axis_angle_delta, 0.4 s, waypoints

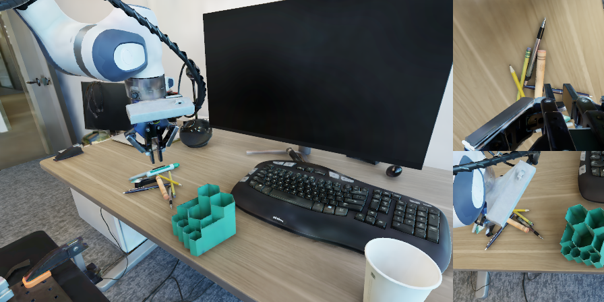R 585 195 134, 6 14 -99, -94 34 -1, 18. Camera 258 -332 388, 70 60 -38, 64 -77 -4

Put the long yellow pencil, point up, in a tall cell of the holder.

position: 7.3 1.8 -7.5; rotation: 0.10 0.06 0.99 14.7; gripper: 1.7
